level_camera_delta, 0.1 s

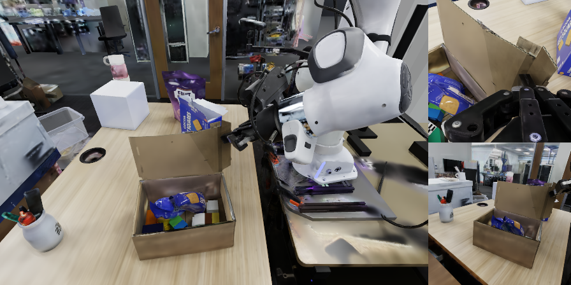R 32 315 435, -68 58 45, 54 -2 84, 0. Camera 537, 0 60 80, 100 0 0

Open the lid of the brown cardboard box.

R497501501499499501501
